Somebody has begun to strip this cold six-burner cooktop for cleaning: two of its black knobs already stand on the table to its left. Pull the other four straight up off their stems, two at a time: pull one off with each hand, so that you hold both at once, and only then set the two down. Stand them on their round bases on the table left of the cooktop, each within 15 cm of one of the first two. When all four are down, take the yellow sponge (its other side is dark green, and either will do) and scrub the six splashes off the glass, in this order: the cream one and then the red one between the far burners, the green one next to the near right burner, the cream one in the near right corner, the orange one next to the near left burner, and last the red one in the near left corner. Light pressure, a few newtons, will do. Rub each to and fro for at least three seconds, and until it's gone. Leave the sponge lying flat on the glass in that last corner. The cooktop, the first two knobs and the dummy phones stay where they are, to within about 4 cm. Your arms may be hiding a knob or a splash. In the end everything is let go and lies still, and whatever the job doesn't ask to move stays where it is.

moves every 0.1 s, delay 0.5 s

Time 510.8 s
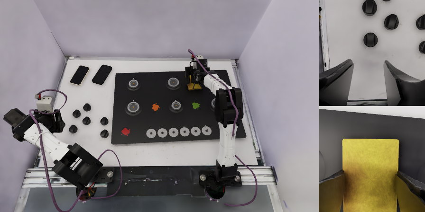C561 R565738433494574567600500509069 L390707343500571570600500499046

R501514472495499499490
R502517454493499499490
R502515453491499499490
R502520448489499499490
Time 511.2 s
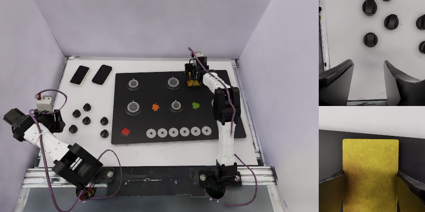C561 R565738440494571570600500509069 L390707343500571570600500499046

R501523445488499499490
R502525435486499498490
R501527440485499498490
R498523468488499498490
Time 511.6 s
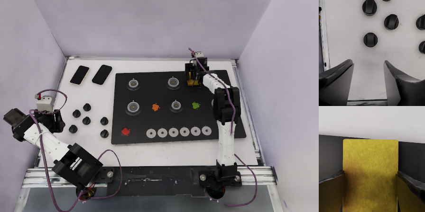C561 R565738441493568573600500509070 L390707343500571570600500499046

R496519494490500499490
R496515512492500499490
R495514514493500499490
R494512518495500499490
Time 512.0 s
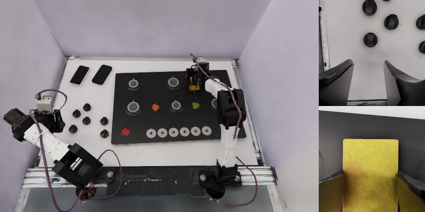C561 R566738430493568573600500509070 L390707343500571570600500499046

R495510520496500499490
R495506530498500500490
R496506524
R498510495496499499490
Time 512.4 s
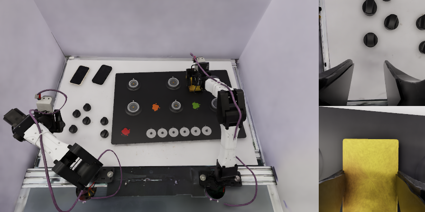C561 R566738432493570571600500509070 L390707343500571570600500499046

R500514469494499499490
R501517452492499499490
R501515452491499499490
R501519448489499499490
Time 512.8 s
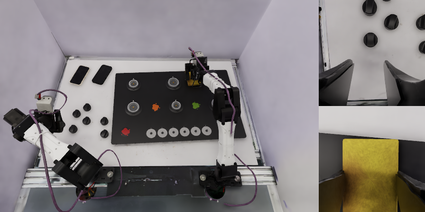C561 R565738442493569572600500509070 L390707343500571570600500499046

R501523445488499499490
R501525435486499498490
R500526441486499498490
R498523468488499499490
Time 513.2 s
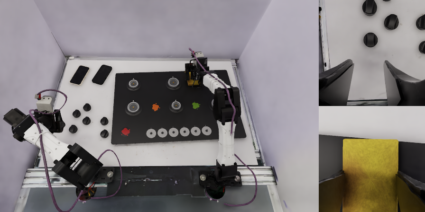C561 R565738440493568573600500509070 L390707343500571570600500499046

R497519494490500499490
R496514513492500499490
R494514513493500499490
R494512518495500500490
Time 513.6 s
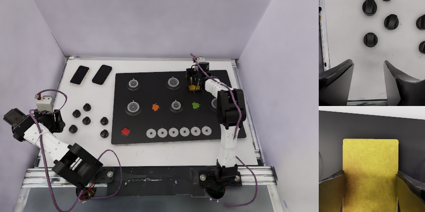C561 R567738430493568573600500509070 L390707343500571570600500499046

R494510520496500500490
R494505530498500500490
R495506524
R498510495496500500490
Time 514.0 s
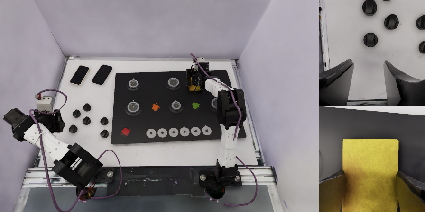C561 R566738432493570571600500509070 L390707343500571570600500499046

R500513470494499499490
R501517452492499499490
R501515452491499499490
R501519448489499499490
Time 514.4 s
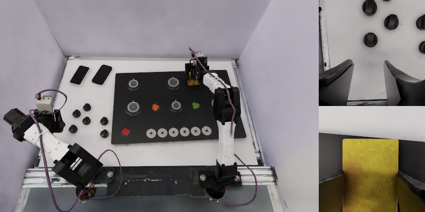C561 R565738442493569572600500509070 L390707343500571570600500499046

R500523445488499499490
R500525437486499499490
R500526441486499498490
R498524463487499499490
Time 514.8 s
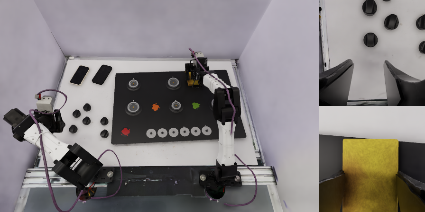C561 R565738440493568573600500509070 L390707343500571570600500499046

R497521481489500499490
R497519491490500499490
R496517496491500499490
R496517498492500499490
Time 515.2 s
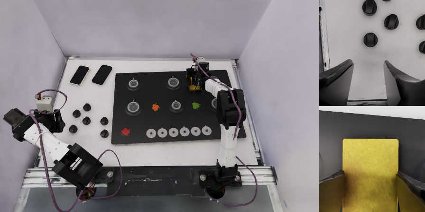C561 R567738430493568573600500509070 L390707343500571570600500499046

R495517498493500499490
R495516497493500499490
R495515497494500499490
R496515497494500500490
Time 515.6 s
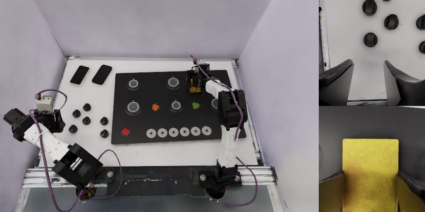C561 R567738428494570571600500509070 L390707343500571570600500499046

R496514498495500500490
R495514497495499500490
R496514495495500500490
R496514492495500500490
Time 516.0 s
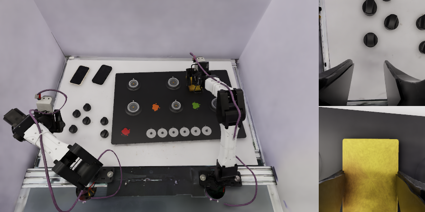C561 R567738431494571570600500509070 L390707343500571570600500499046

R496514491495500500490
R496513491495499500490
R496513491495499500490
R496513491495500500490
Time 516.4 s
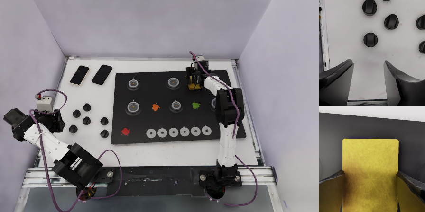C561 R566738433494571570600500509070 L390707343500571570600500499046

R496513491495500499490
R497513491495500499490
R497493493497500500490
R498473495499500500490
R499455488501499501490
R499437483504499501490
R499443470505498501490
R498450463508498501490
R496460460510498502490
R494463476512498502490
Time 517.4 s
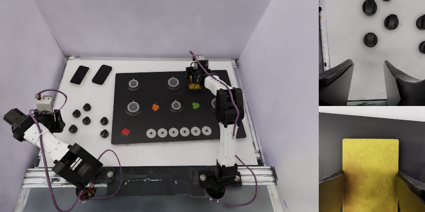C561 R566738433494572569600500509070 L390707343500571570600500499046

R492464483515498503490
R491462485517498503490
R491466475517497503490
R490465482515497503490
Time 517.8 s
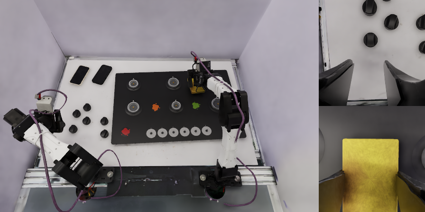C561 R568735421495578563600499509070 L390707343500571570600500499046

R488470482514497503490
R487475481514497503490
R488480473514497503490
R489479480512497503490
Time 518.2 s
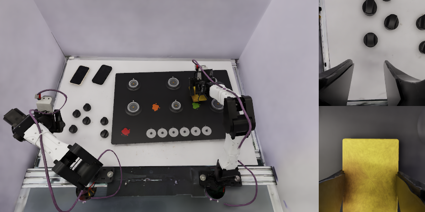C561 R570737409495578562600499509070 L390707343500571570600500499046

R490491486509498502490
R491504491506498502490
R491510490505498501490
R490504505505498502490
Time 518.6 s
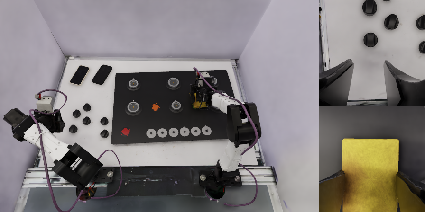C561 R569737398494577564599499511070 L390707343500571570600500499046

R489499520504498501490
R488495534505498501490
R489495533505499501490
R492500504501499501490
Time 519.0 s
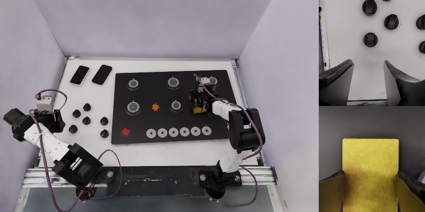C561 R569738393492574567599500512070 L390707343500571570600500499046

R496504476498498500490
R498507459496498500490
R497507456495498500490
R497510450493498499490
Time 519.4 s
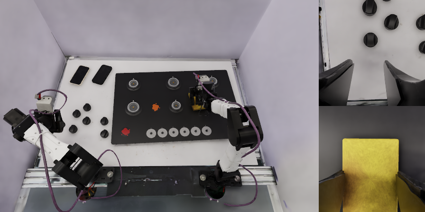C561 R568738400492571570599500512070 L390707343500571570600500499046

R497514447492498499490
R498517439490498499490
R498517445490499499490
R497513473492500499490
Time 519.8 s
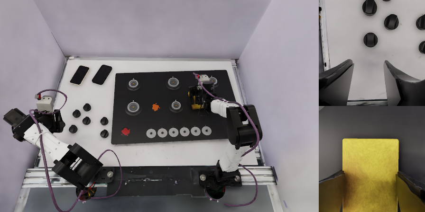C561 R568738398491569571599500512070 L390707343500571570600500499046

R496509499494500499490
R495505518496500500490
R495505518497500500490
R495502523499500500490
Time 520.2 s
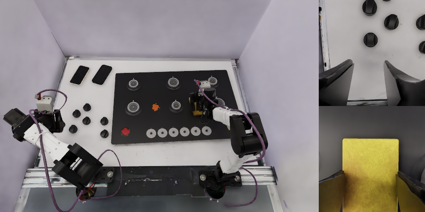C561 R568738388490570571599500514070 L390707343500571570600500499046

R495499525500500500490
R494495536502500501490
R496495530
R499500501499500500490
